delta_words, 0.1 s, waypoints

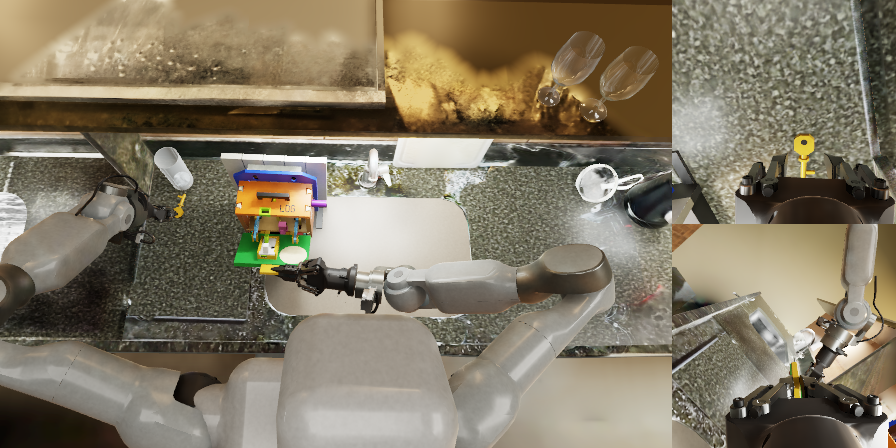R -127 1042 251, -99 9 15, 2 -81 59, 11. L -436 1151 438, 10 94 32, -96 1 27, 43. Camera 1217, 1 94 33, 100 -1 0

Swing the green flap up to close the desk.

R right 2 up 23 away 19 tipnear 10 tipleft 1 close 1 L right 1 close 1
